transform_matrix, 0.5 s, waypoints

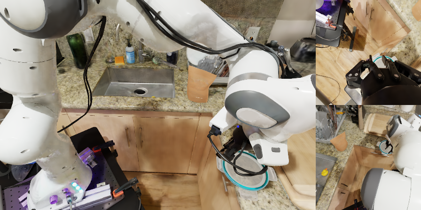R 461 -310 281, 2 36 -93, 98 17 9, 42. Camera 83 -461 764, 45 63 -64, 82 -58 0
matrix: -0.194 0.981 0.025 0.461 0.917 0.172 0.361 -0.310 0.350 0.092 -0.932 0.281; gripper: 0.042

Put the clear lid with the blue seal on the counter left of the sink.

matrix: -0.012 1.000 -0.011 0.468 0.907 0.015 0.421 -0.359 0.421 -0.005 -0.907 0.228
